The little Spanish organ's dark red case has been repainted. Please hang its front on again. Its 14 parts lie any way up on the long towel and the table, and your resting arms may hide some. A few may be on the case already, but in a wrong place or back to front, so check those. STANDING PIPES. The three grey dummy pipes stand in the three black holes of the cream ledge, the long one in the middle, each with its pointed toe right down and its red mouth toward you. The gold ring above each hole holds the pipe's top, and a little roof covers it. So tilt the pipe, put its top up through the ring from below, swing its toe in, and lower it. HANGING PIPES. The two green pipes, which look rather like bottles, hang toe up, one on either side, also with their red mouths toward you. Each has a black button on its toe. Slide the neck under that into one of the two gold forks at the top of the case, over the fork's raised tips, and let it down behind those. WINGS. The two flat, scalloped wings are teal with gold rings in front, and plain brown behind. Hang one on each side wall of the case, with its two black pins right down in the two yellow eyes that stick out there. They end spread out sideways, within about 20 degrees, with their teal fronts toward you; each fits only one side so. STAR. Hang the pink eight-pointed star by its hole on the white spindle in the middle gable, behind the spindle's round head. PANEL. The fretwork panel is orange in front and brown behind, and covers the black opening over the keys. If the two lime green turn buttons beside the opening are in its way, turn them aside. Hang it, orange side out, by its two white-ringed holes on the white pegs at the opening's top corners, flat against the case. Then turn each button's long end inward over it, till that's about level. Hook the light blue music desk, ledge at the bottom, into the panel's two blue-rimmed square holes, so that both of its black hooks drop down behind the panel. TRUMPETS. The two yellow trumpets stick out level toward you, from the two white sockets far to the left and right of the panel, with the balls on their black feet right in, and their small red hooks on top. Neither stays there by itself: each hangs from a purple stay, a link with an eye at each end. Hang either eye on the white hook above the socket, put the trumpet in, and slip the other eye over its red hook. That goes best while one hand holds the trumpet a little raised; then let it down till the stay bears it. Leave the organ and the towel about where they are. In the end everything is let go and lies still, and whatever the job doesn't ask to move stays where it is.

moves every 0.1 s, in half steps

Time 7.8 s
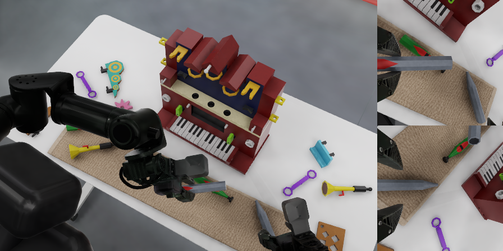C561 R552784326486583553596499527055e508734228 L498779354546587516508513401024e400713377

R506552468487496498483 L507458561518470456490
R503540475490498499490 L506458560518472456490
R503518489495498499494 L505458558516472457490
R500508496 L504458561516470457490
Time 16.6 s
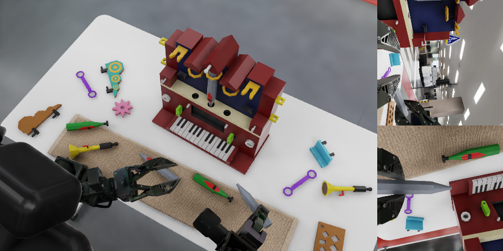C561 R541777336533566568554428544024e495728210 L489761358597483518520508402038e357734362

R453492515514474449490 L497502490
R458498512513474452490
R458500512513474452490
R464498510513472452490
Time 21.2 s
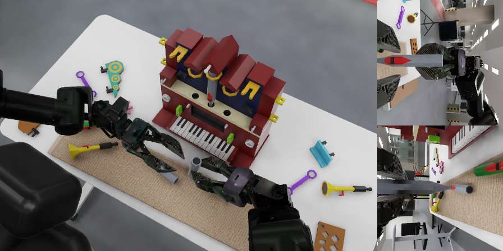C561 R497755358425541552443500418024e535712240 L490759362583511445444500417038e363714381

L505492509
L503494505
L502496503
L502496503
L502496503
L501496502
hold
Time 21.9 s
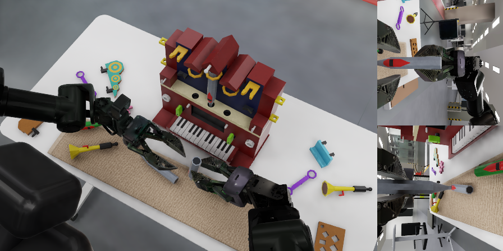C561 R497755358425541552443500418024e535712240 L491759362582511444444501417038e365714381

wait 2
L519498489499502498500
L540500478496506498500
L545502470496506498500
L538506474
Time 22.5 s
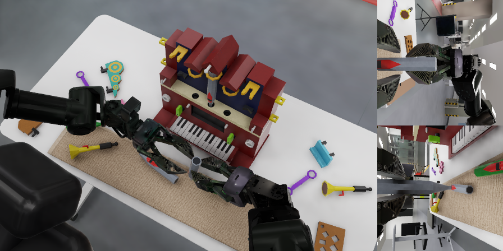C561 R497755359425541552443500418024e535712240 L497758359581509442441500419038e370715381

L523508484
L512508488
L504508495501498502474
L500506496501498502474
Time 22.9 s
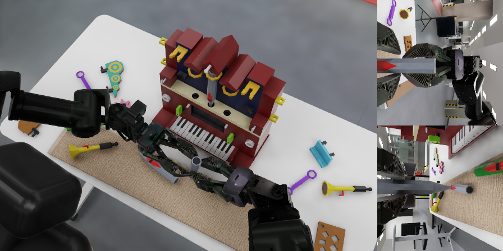C561 R497755359425541552443500418024e535712240 L500759357581509442442500418028e373716380

L497504495500500500479
L498504501500500500489
L498506501500500500489
L500506500501500502489
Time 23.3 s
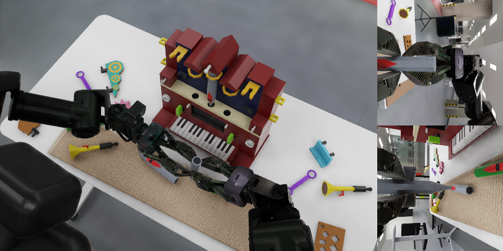C561 R497755359425541552443500418024e535712240 L500759356581509442442500419024e373716380

L499506498
L497504499
hold
hold
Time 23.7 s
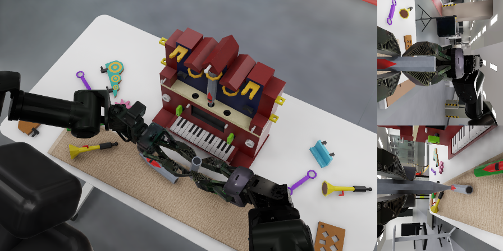C561 R497755359425542552443500418024e535712240 L500759356581509442442500419024e372716380

R500500500502500499514
R500500500502500499512
R500500500500502500510
L503494501
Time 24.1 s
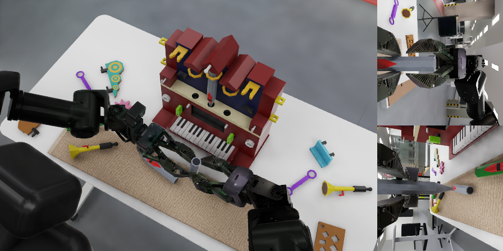C561 R497755359425541552443501418034e535711240 L500760356581511442442500419024e372716380

L503494501
L503496501
L503496501
R515492491
R528486481
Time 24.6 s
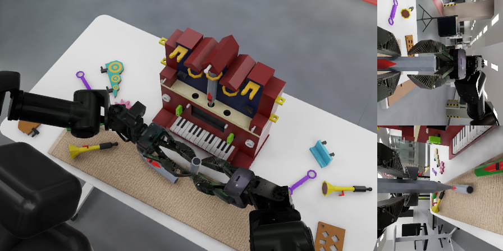C561 R497754358425541552443500418034e535711240 L500759356581510442442500419024e372716380

R530510480495502491500 L501498509500492500490
R523540484490504487500 L500496519498484501490
R489576502485504483500 L493498527499474503490
R462604518484504482500 L493498535498468504490
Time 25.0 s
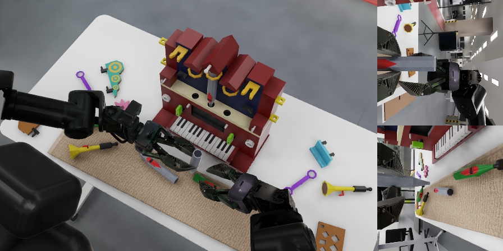C561 R501765356433553551440501420034e536710239 L501758362589511455455500411024e367715381

R440604529485502483505 L488496542498458504490
R443604530484502482505 L489496551499450505490
R448588527488502484505 L486494551497450507490
R453576524490502487500 L489492551497448507490
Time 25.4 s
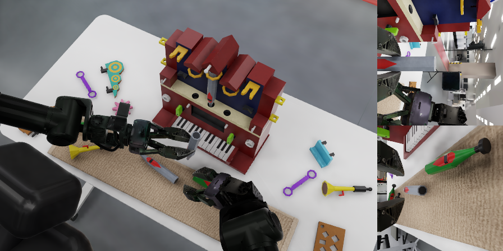C561 R492785362442567547437501422039e532719248 L499757375599514491491498400024e357713380

R467556515492502491500 L490492553498448504490e471512483
R474540511494500494500 L490490548498448504490e482520483
R490520506 L490492553496446505490
R495506503 L491490550496448505490
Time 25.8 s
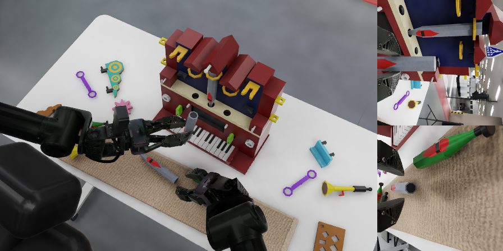C561 R488792363445570545437500422040e530723252 L497755389593518531532497405024e355716377

Re510488505 L493492551498450504490
Re510486505 L493492551499448505490
L494492553497448507490
L497488549498448504490
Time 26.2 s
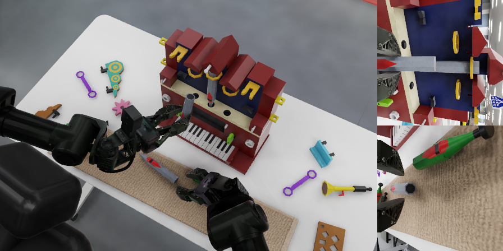C561 R488792364445571545437500422040e531721253 L495754400576522561562499422024e362720376

L496492547499454503490e557538479
L498498539498462504490e554534477
L495500531497472502490
L499500522498480501490
